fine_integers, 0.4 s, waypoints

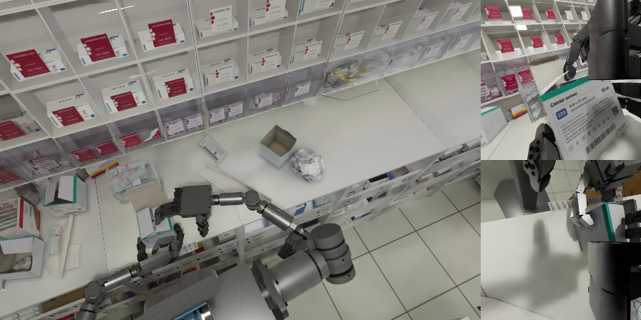R 405 -77 113, -11 8 -99, -93 -35 8, 162, tips -101 2 163, -211 -169 120, -192 -197 120, -51 -80 42, -35 -101 41. L 436 85 80, 100 -4 4, -5 -93 36, 113, tips -104 19 158, -174 157 132, -142 170 142, -47 84 41, -29 104 40. Camera -79 -64 1305, 48 -24 -85, -45 -89 0
40495,-7712,11332,-25727,17875,2143,16200,-10101,242,16306,-21059,-16883,12012,-19213,-19704,11988,-5127,-8002,4238,-3477,-10116,4066,43582,8497,8049,19668,3270,20289,11315,-10361,1938,15813,-17355,15673,13164,-14166,17000,14164,-4651,8352,4127,-2865,10368,4045

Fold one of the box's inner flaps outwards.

40669,-6214,11405,-25846,17860,2250,16157,-10051,198,16301,-21044,-16872,12026,-19188,-19684,12017,-5150,-8015,4181,-3490,-10125,4035,43414,8460,7858,19727,3252,20228,10467,-10314,1949,15809,-17378,15708,13231,-14186,17034,14225,-4662,8357,4082,-2869,10370,4030
